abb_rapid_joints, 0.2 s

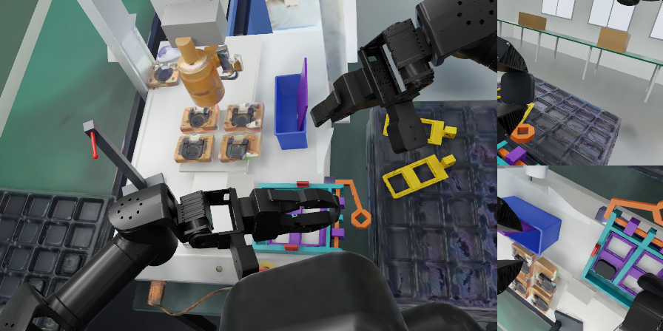R joints -84 -56 71 -93 32 -56 48, 496 -149 195, 31 46 -83, -20 89 41, 32. L joints -57 42 -75 -100 -16 -36 -21, 341 -99 142, -10 -95 -30, -23 32 -92, 37. Camera -1 -9 967, 50 3 -86, -25 -95 -18
T_ROB_R: MoveAbsJ [-83.7,-55.9,71.4,-93.2,31.7,-55.6,47.6], vmax, fine, tool0;
T_ROB_R: g_MoveTo 31.7;
T_ROB_L: MoveAbsJ [-57.4,42.0,-75.3,-100.0,-15.7,-35.9,-21.0], vmax, fine, tool0;
T_ROB_L: g_MoveTo 36.9;

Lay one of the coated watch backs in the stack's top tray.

T_ROB_R: MoveAbsJ [-74.5,-65.2,61.5,-102.8,48.4,-62.0,22.3], vmax, fine, tool0;
T_ROB_R: g_MoveTo 40.4;
T_ROB_L: MoveAbsJ [-49.6,41.8,-73.7,-98.0,-15.5,-37.2,-7.9], vmax, fine, tool0;
T_ROB_L: g_MoveTo 0.0;
